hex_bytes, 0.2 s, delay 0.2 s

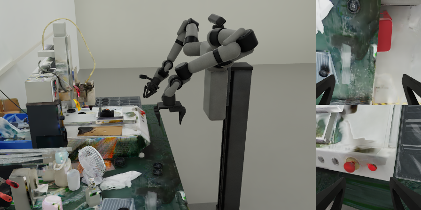R -77 716 2127, -55 73 -40, -27 29 92, 59. L 54 618 1459, 4 100 -1, 99 -4 13, 89. Camera 931, 0 34 94, 100 0 0

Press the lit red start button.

done
